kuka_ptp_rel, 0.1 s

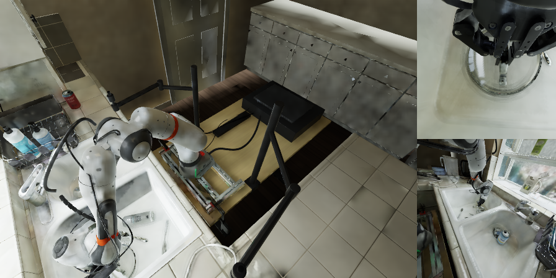R joints 7 39 8 -110 7 143 92, 561 183 -184, -14 15 -98, -99 -9 13, 17. Camera 321 574 918, -41 -50 -77, -77 63 0

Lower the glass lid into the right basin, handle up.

PTP_REL {A1 -0.13, A2 -1.10, A3 0.03, A4 -0.43, A5 0.05, A6 -0.64, A7 -0.03}
GRIP(0.0)
